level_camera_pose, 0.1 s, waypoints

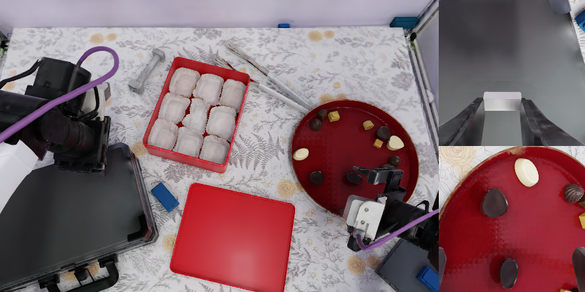R 259 621 133, -64 57 52, 20 -53 83, 88. L -230 597 176, 2 98 20, 100 0 -8, 23. Camera 755, 1 94 34, 100 -1 0
R565655283436557552520447583088 L443649294502598520600500492023

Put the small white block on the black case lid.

R565655283436556552519447582088 L442653295505598520600497491012
